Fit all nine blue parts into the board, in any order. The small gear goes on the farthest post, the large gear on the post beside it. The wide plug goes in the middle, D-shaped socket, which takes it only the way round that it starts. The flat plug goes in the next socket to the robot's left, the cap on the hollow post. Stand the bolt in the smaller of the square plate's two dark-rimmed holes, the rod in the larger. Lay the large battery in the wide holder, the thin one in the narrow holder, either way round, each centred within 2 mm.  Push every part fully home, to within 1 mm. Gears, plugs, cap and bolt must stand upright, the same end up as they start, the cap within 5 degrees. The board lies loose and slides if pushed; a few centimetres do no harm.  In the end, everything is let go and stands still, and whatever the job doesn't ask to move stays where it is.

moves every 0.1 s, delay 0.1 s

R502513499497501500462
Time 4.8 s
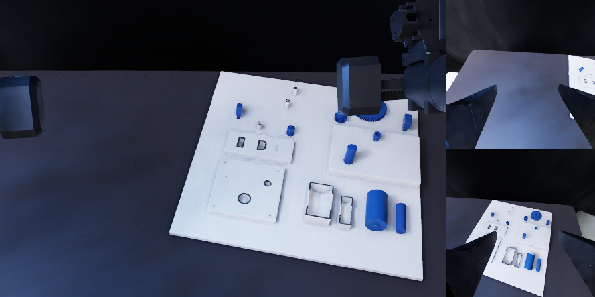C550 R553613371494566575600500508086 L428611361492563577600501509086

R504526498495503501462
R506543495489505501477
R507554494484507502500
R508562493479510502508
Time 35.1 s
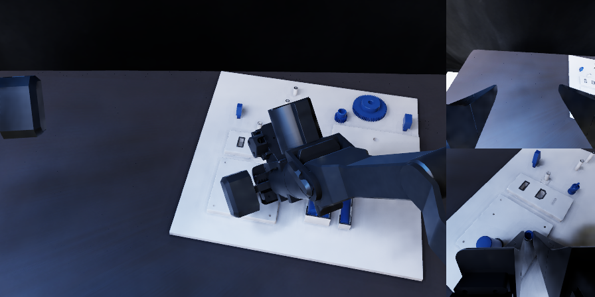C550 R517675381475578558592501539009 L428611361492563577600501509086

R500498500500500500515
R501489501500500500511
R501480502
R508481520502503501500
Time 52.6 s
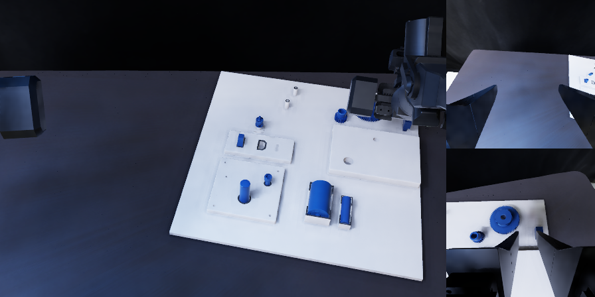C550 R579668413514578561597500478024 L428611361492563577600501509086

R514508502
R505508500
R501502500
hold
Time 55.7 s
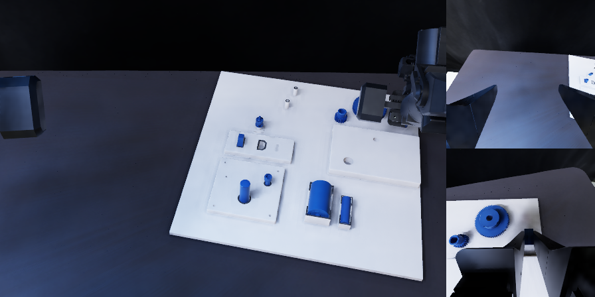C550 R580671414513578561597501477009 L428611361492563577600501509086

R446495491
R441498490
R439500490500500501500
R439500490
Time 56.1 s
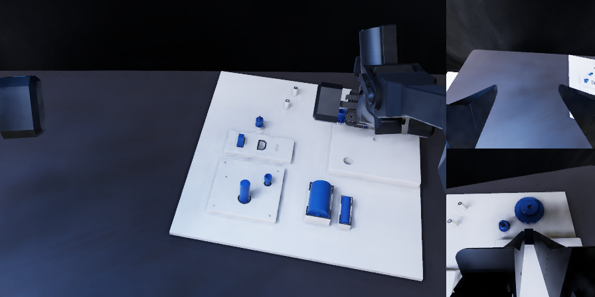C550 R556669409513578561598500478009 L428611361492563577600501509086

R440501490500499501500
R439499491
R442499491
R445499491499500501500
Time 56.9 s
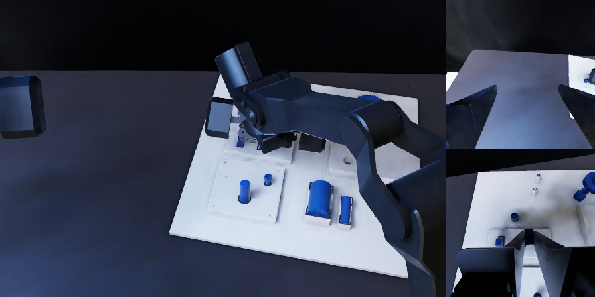C550 R516670402512578561598501479009 L428611361492563577600501509086

R497508500
R500503500
hold
hold
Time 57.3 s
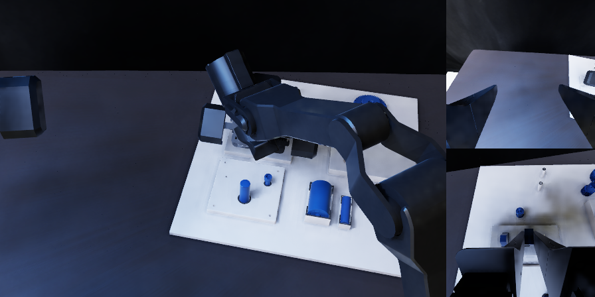C550 R516672402513578561598501479009 L428611361492563577600501509086

R500501500
R500503500
R500506499
R500507499
R499504500
R500502500
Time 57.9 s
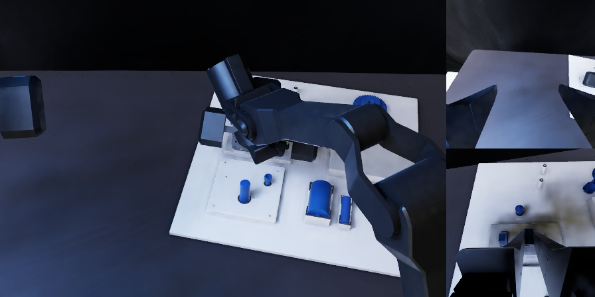C550 R516674402513578561598501479009 L428611361492563577600501509086

hold
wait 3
R500502500
R500505500
R500506500
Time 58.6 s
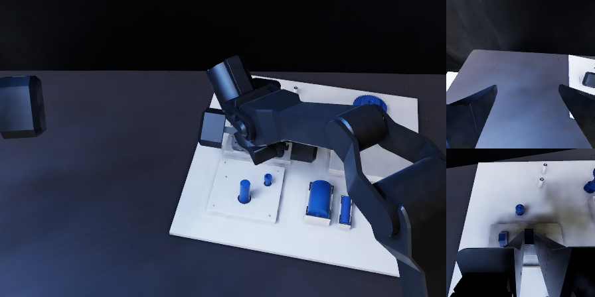C550 R516675402513578561598501479009 L428611361492563577600501509086

R500505500
R500503500
hold
hold
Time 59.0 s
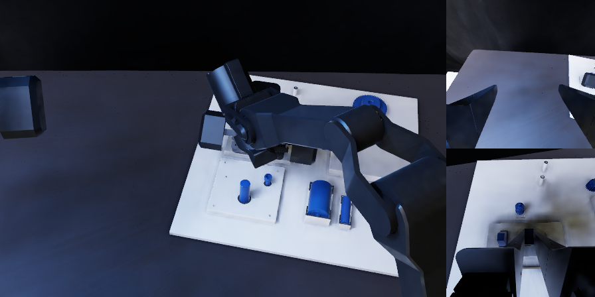C550 R516676402513578561598501479009 L428611361492563577600501509086

hold
R500500499500500500519
R500498499500500500519
R500490499500500500513
R501480501
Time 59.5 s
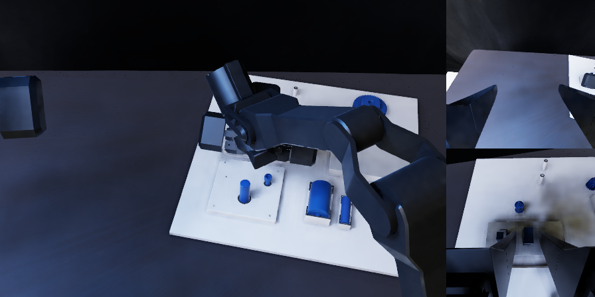C550 R516676402513578561598500479028 L428611361492563577600501509086

R517479508502497500500
R533485515503494500500
R549493522504491498500
R553496524505489498500
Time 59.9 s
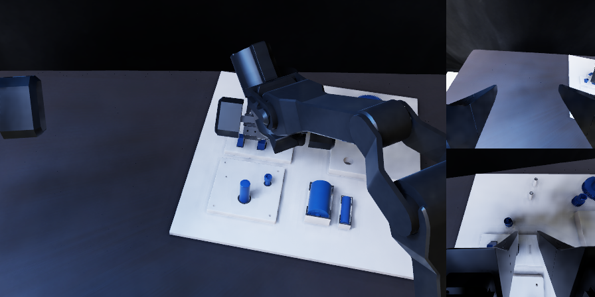C550 R524670406509577563599501484026 L428611361492563577600501509086

R553498524506488498500
R552497522506488499500
R543498519504491499500
R536499516503493499500
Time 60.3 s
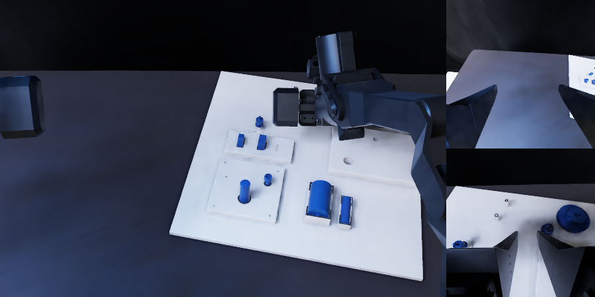C550 R547669416498572569600501501026 L428611361492563577600501509086

R522504510502496499500
R513507507
R505505503
R502501501
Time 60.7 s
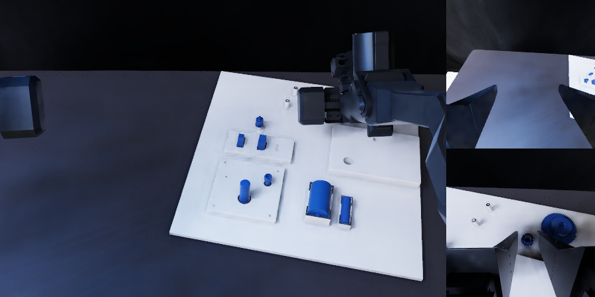C550 R553672419497571570600501504026 L428611361492563577600501509086

R500498500
hold
hold
hold
hold
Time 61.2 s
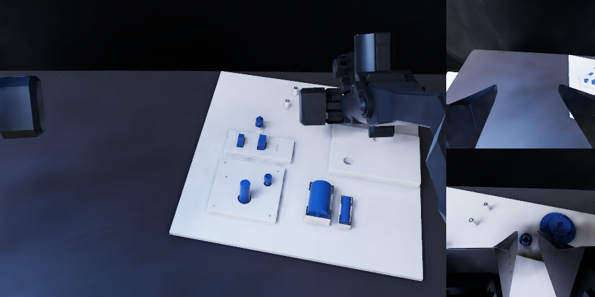C550 R554672419497571570600501504026 L428611361492563577600501509086

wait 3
R498504501500499500505
R498508501500499500505
R498509501
R499509500
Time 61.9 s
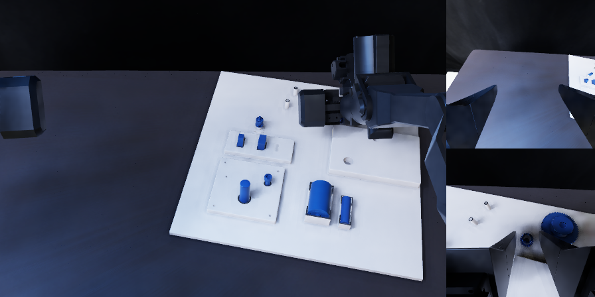C550 R553674419496571570600501505031 L428611361492563577600501509086

R500506500
R500504501
R500503500
hold
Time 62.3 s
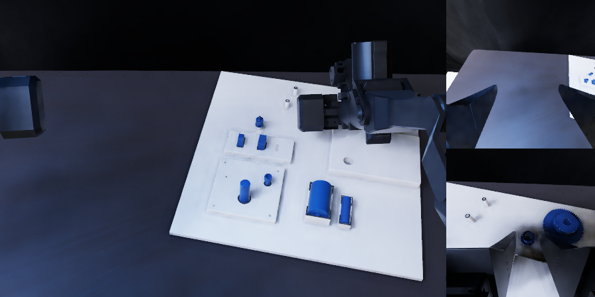C550 R553676419496571570600501505031 L428611361492563577600501509086

hold
hold
hold
R500499501500500500476
R500499501500500500476
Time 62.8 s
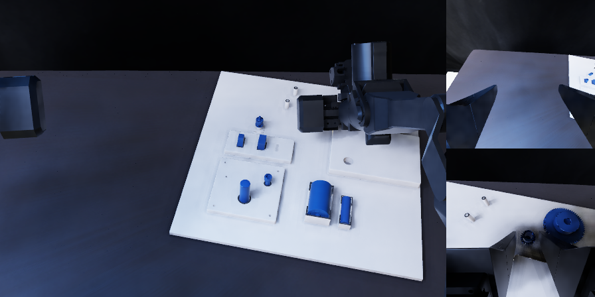C550 R553676419496571570600501505017 L428611361492563577600501509086

R500500500500500500491
hold
hold
hold
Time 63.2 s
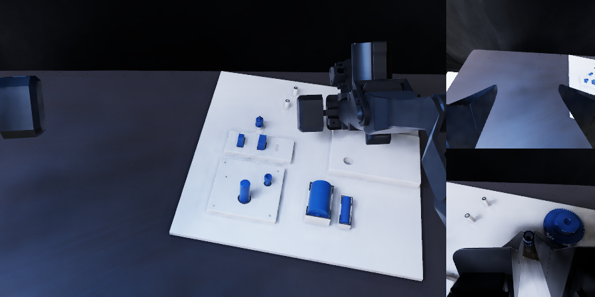C550 R553676419496571570600501505012 L428611361492563577600501509086

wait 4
R499490501
R499481501
R488475510501498500490
R477474518501495500490
R467483527500494500504
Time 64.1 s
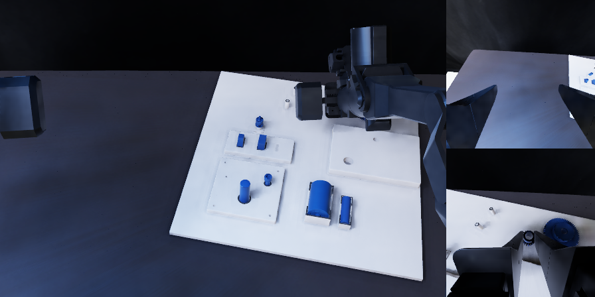C550 R550669422494571570600501507012 L428611361492563577600501509086

R464492531500493500500
R467498528500495500500
R472500523500496500500
R483506514
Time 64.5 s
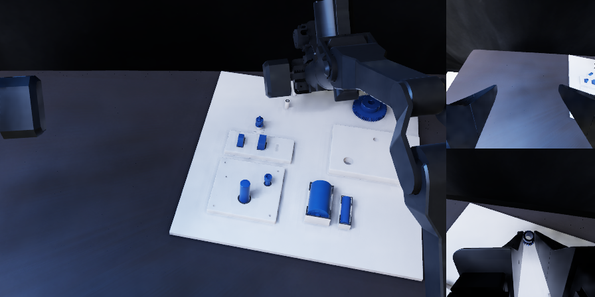C550 R535666434488571569599501517012 L428611361492563577600501509086

R493511508
R498509502
R499503501
hold
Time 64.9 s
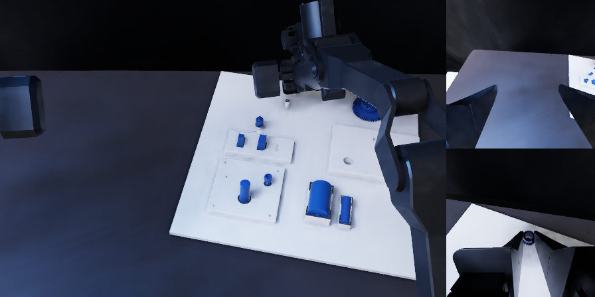C550 R533670435488571569599501517012 L428611361492563577600501509086

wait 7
R501501500
R500503500
R500506500
R501510499
R501507499
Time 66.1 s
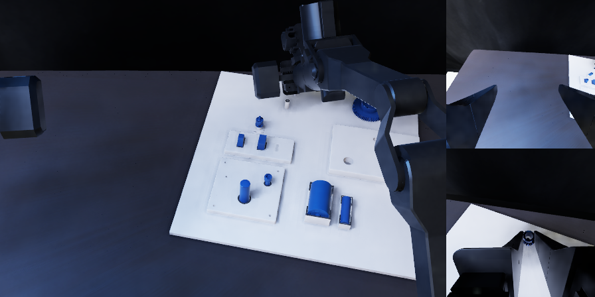C550 R533671436488571569599501517012 L428611361492563577600501509086

R500504500
hold
hold
hold
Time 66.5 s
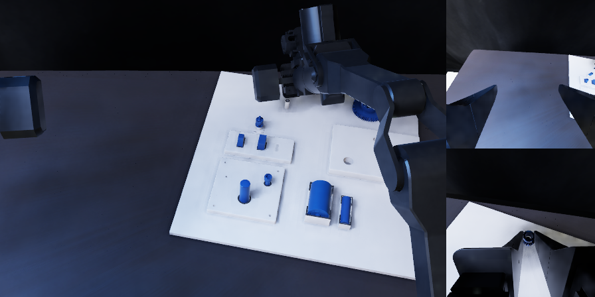C550 R533672436488571569599501517012 L428611361492563577600501509086

hold
R501504500
R501506500
R500508500
R500508500
R500506500
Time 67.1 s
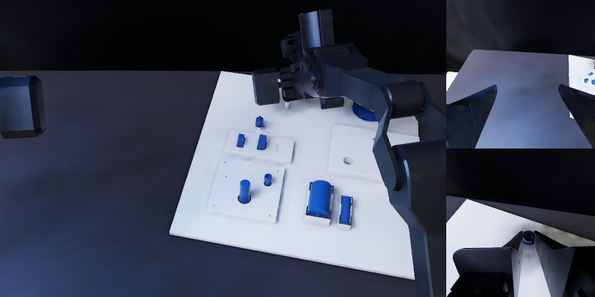C550 R533674436488571569599501517012 L428611361492563577600501509086

R500505500
R500504499
R500502500
hold
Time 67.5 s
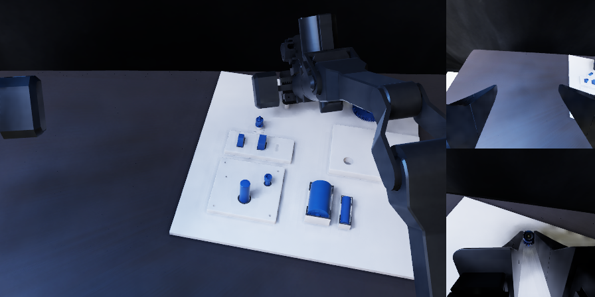C550 R533676436488571569599501517012 L428611361492563577600501509086

hold
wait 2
R500499500500499500538
R500498500500499500538
R502489499500500500527
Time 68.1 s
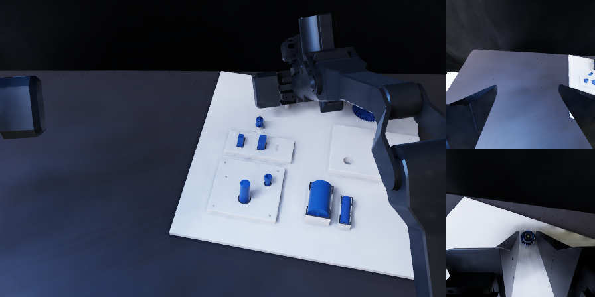C550 R534676436488571569599501517044 L428611361492563577600501509086

R504479498500501500505
R524481492500505500500
R543489486500508500500
R557499482500511500500
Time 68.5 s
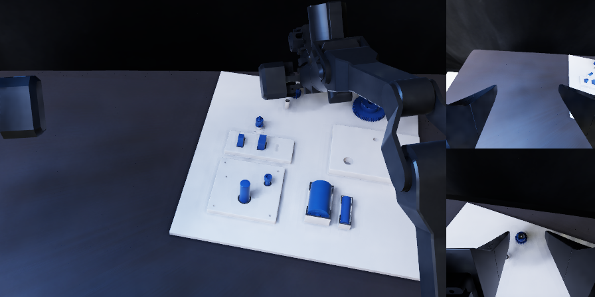C550 R542670433491571570599501512049 L428611361492563577600501509086

R560501481500512500500
R553501484500510500500
R545501486500508500500
R529505491500504500500
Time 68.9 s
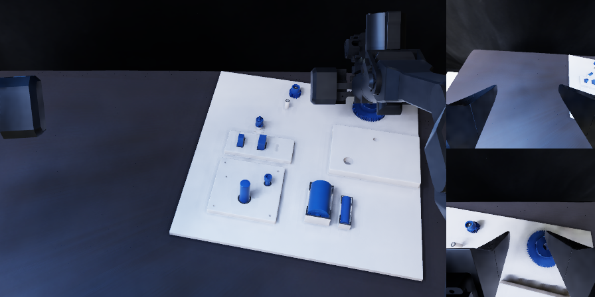C550 R562669427501571570600501498049 L428611361492563577600501509086

R517509495500502500500
R505507498
R502503499
hold
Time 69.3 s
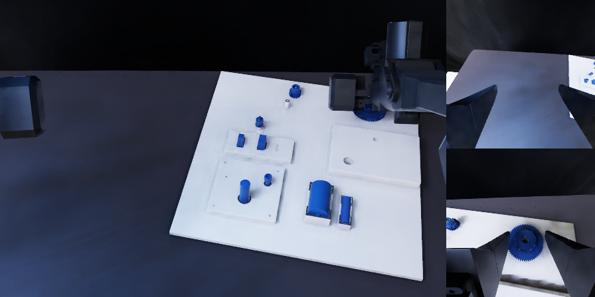C550 R568672426504571570600500495049 L428611361492563577600501509086

hold
R497504499
R496508499
R498509499
R499509500
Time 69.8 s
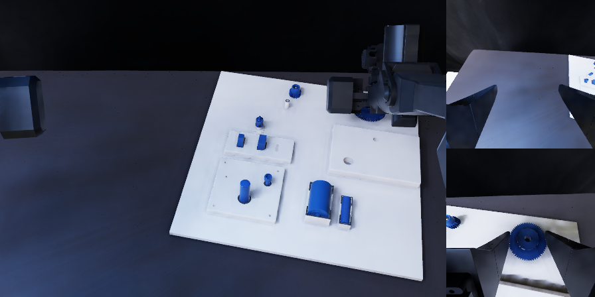C550 R567673425503571570600500495049 L428611361492563577600501509086

R500506500
R500505500
R500503500
hold
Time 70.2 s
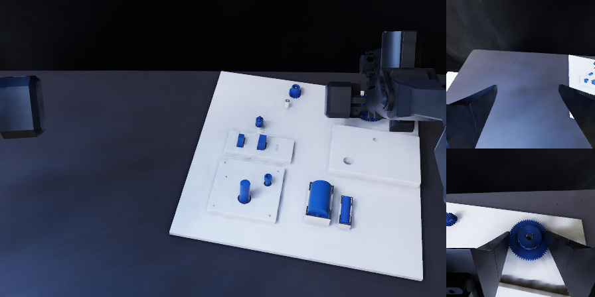C550 R567676425503571570600501495049 L428611361492563577600501509086

hold
hold
R500500500500500500473
R500500500500500500473
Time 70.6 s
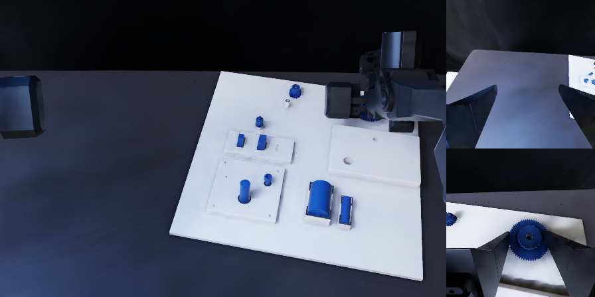C550 R567676425503571570600501495035 L428611361492563577600501509086

R500500500500500500487
R500500500500500500494
R500500500500500500494
R500500500500500500494
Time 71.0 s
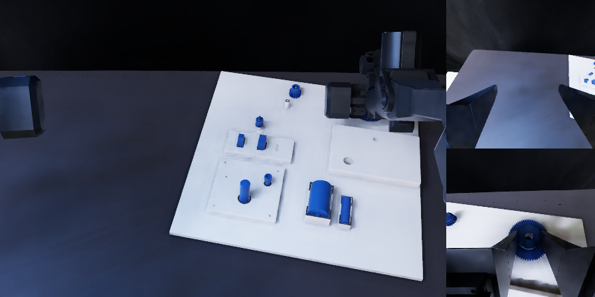C550 R567676425503571570600501495029 L428611361492563577600501509086

R500500500500500500504
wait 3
R499490499
R498480500500499500500
R483476500500496500500
R468475502501493500500
R451485502500489500500
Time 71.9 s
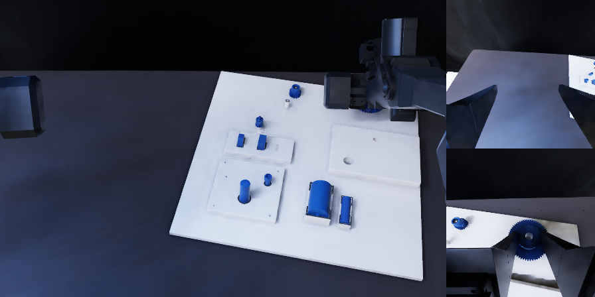C550 R561668426500571570600501499029 L428611361492563577600501509086

R444494503500487500500
R444499503500487500500
R445500503500488500500
R455500502500491500500
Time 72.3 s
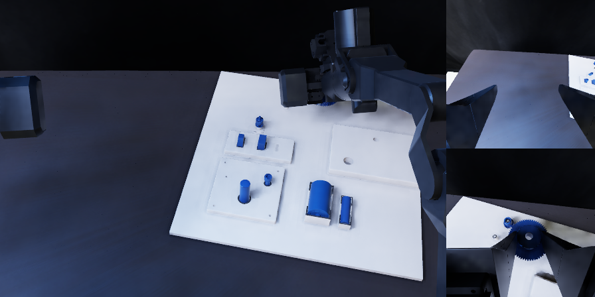C550 R542666426489571570599501515029 L428611361492563577600501509086

R462501502500494500500
R478506502500496500500
R489511501
R498509500
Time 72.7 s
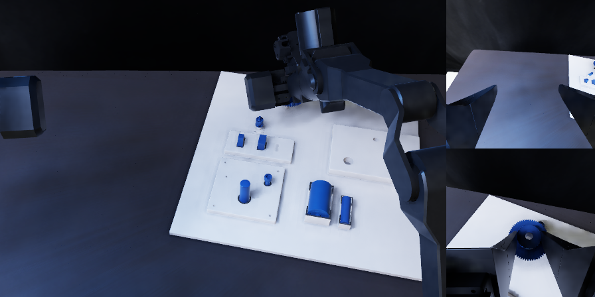C550 R529668427483571568597501523029 L428611361492563577600501509086

R499504500
hold
hold
hold
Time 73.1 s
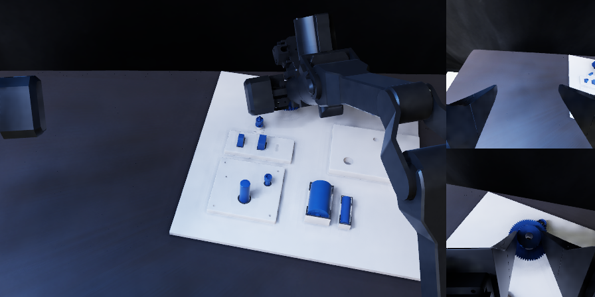C550 R528670427483571568597501523029 L428611361492563577600501509086

R501501500
R500503500
R500506500
R500509500
R500506500
hold
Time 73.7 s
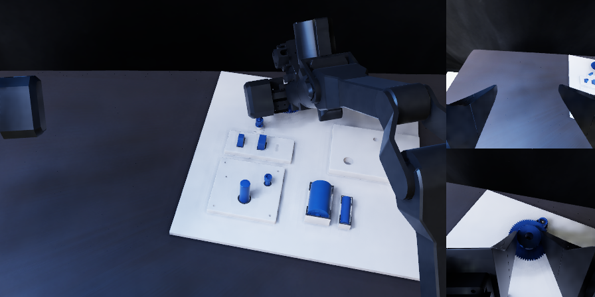C550 R528672427483571568597501523029 L428611361492563577600501509086

hold
hold
R500503500
R500506500
R500508500
